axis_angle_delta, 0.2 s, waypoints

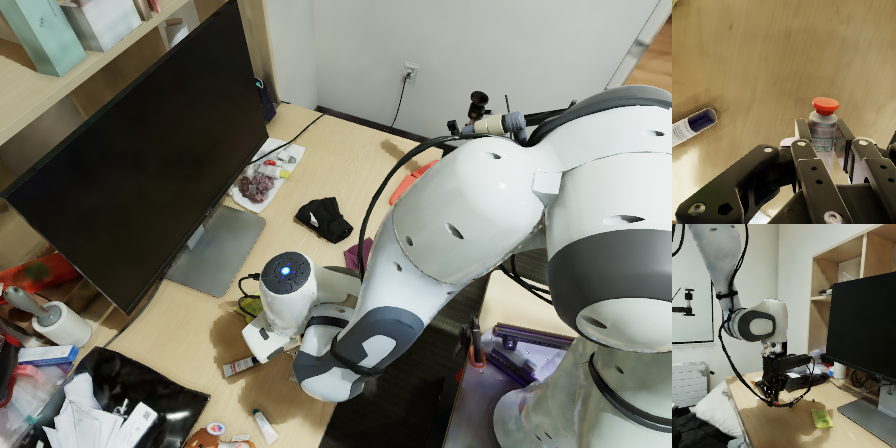R 453 51 68, 0 0 -100, -96 -28 0, 22. Camera 279 276 921, 23 -52 -82, -91 -40 0

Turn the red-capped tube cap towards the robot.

position: 0.4 0.1 -0.2; rotation: 0.36 -0.75 0.56 0.4; gripper: 0.0
